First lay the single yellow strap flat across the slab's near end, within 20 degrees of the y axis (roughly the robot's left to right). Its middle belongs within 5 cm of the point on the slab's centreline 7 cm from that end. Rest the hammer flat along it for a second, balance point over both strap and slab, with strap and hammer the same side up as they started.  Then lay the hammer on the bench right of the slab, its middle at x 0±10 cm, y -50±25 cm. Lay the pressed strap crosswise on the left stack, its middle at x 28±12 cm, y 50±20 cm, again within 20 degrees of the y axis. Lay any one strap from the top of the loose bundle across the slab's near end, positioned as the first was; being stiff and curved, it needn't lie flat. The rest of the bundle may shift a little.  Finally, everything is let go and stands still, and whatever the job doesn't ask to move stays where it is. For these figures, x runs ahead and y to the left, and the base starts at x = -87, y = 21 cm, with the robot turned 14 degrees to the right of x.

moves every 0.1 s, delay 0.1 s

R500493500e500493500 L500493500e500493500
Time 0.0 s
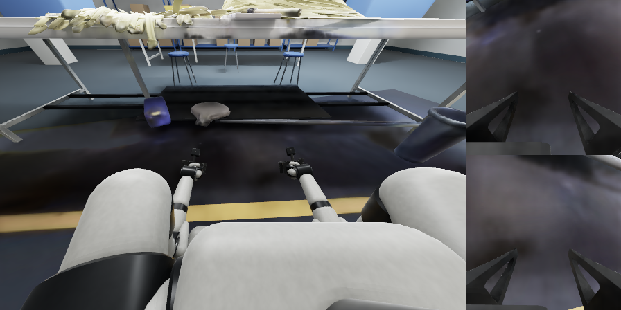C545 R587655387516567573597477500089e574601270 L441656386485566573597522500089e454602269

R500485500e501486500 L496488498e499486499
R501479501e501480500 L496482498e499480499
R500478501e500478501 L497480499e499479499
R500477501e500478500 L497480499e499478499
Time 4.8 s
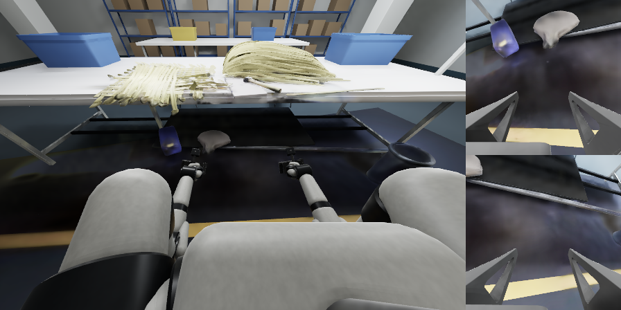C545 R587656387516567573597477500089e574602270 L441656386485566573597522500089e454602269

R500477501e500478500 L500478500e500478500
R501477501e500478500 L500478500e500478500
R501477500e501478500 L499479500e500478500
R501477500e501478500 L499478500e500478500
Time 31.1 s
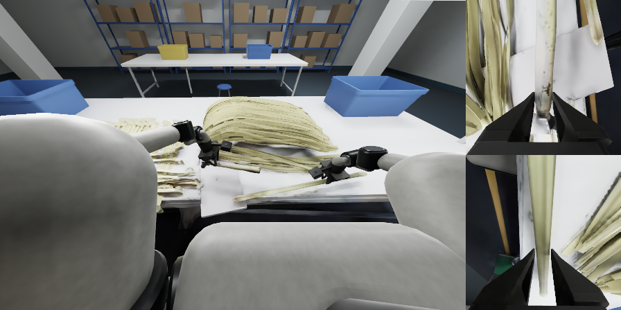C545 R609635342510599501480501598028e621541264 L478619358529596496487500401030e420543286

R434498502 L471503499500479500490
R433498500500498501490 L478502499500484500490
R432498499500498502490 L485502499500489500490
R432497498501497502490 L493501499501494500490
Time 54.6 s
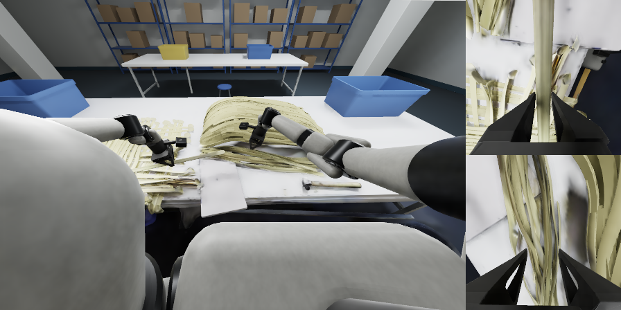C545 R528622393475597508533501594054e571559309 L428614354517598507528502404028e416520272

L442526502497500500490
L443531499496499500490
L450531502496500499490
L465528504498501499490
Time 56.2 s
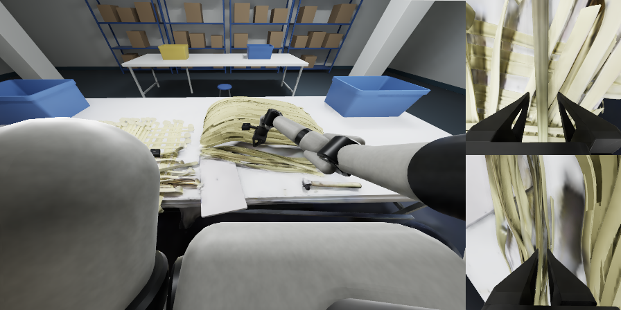C545 R532627399476597507527500596016e566557311 L392635360517598506529501404049e419541284

R495515501 L499452490
R497510500 L499451481
R499506498 L500455473
L500467474
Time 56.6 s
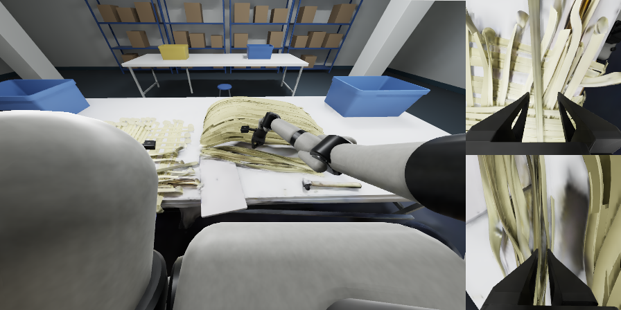C545 R530631399475597506527501596016e563557312 L394619355517598506528500404049e415530277

L498477481
L499488491
L500497496
L500501498
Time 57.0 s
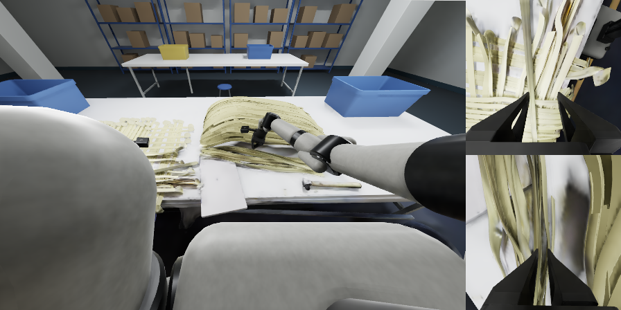C545 R530631399475597506526501596016e563558312 L394611349516599506529501404049e413522269

L501501498
L501501498
L501501498
hold
hold
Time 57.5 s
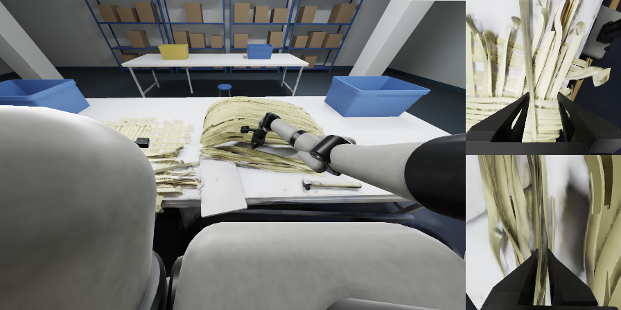C545 R530631399475597506526501597016e563558311 L394611349516599505529500404049e413522269

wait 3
R502506498
R504512496
R504516496
R503515498
R502508499
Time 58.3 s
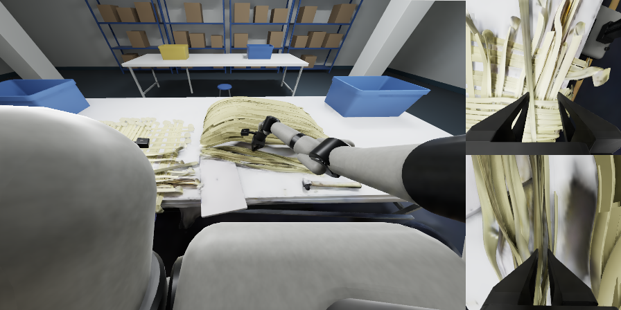C545 R531635398475597506526500597016e563559311 L394611349516599505529500404049e413522269

R497501499
R498499500499500501484
R499499500499500501484
R500499499500500500494
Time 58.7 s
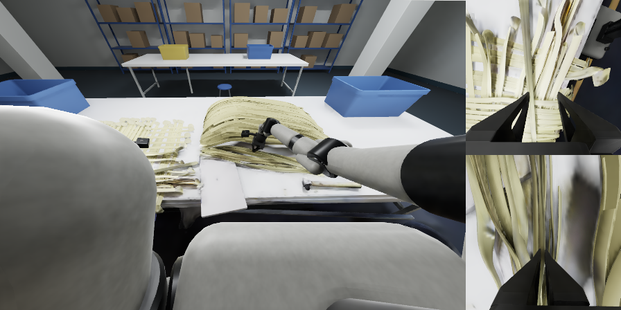C545 R531637398475597506526501597006e562560311 L394611349516599505529500404049e413522269

R500499499500500500495
R501500499499501500495
R502490499
R502478499
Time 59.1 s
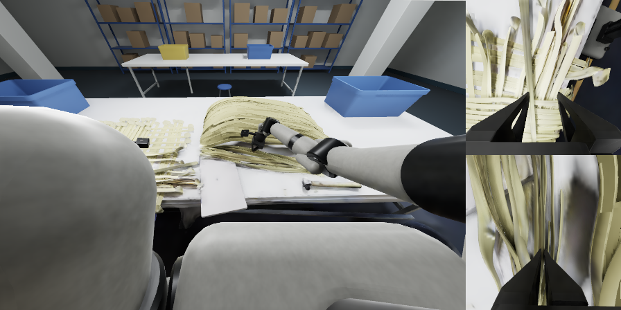C545 R531636398475597506526500597005e562559311 L394611349516599505529500404049e413522269

R502465501
R503457504
R503461503
R503467502
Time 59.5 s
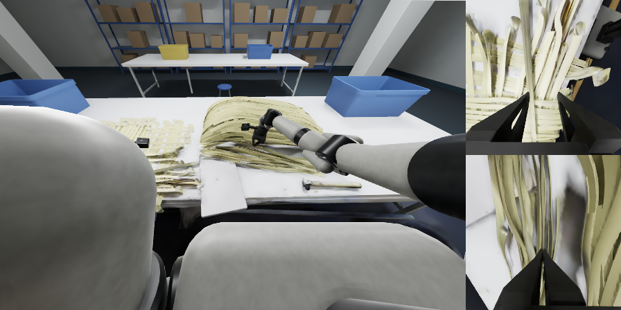C545 R531624398475597506526501596003e567556311 L394611349516599505529500404049e413522269

R502482500
R502492500
R500497499
R499498499
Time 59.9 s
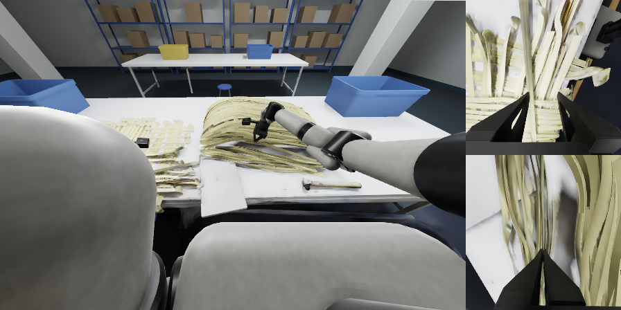C545 R532618398476597507527500596003e569554311 L394611349516599505529500404049e413522269

R499497499
R499497499
R500498500
hold
hold
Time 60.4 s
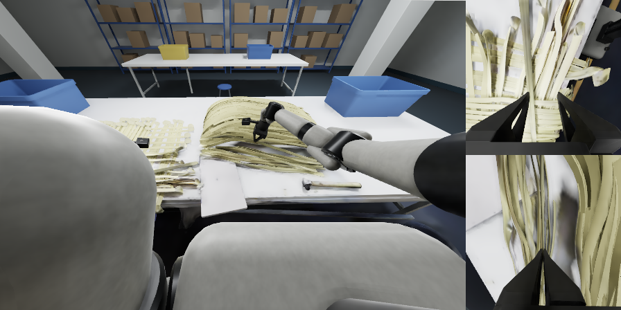C545 R531618398475597506526500596003e570554311 L394611349516599505529500404049e413522269

R495499489502497500498
R490499479504494500498
R484501463506490500498
R484503453508489499498
R481503447508488499498
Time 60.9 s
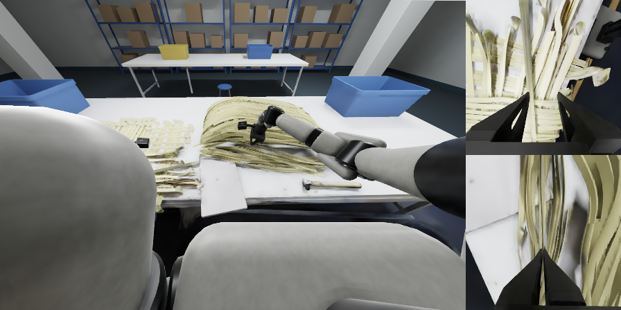C545 R524617387474596510515494599003e579558306 L394611349516599505529500404049e413522269

R480503447508488499498
R478502448509487500498
R477501448509486500498
R476504449510487500498
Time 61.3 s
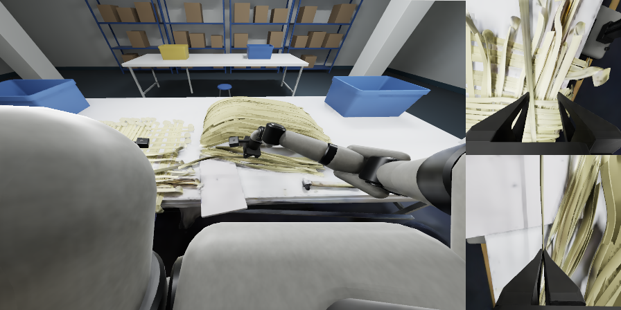C545 R513618363471595515495483598003e590561298 L394611349516599505529500404049e413522269

R474505453511487500498
R469509455515489502498
R467511458520492504498
R464516459520493506498
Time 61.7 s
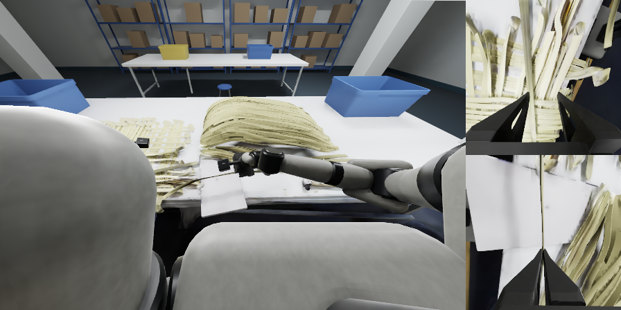C545 R501622343467590527478464591003e593565292 L394611349516599505529500404049e413522269

R462518463520494506498
R467513474518495506498
R475513481514495505498
R485514493509497503498
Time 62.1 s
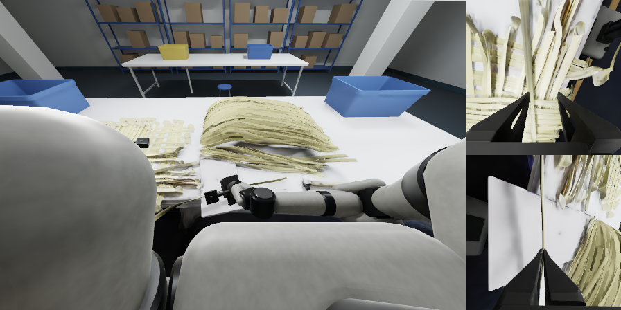C545 R489631327458577547474440575003e589576287 L394611349516599505529500404049e413522269

R488516494503499502498
R491517496
R493518497
R494510498
